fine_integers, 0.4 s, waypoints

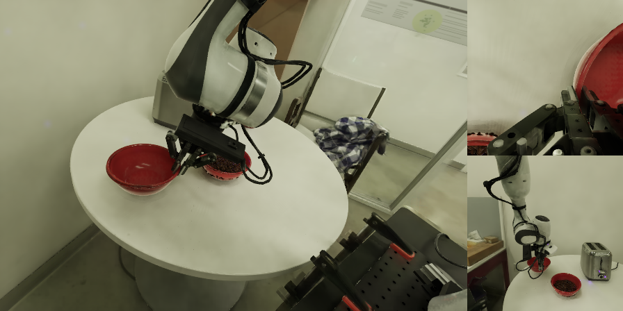R 557 185 81, 17 27 -95, 54 77 32, 9. Camera 174 413 455, 57 -60 -56, -59 -78 23
55660,18540,8139,9071,28816,4857,881

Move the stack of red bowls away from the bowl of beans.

56971,19088,5869,9090,28516,5018,39
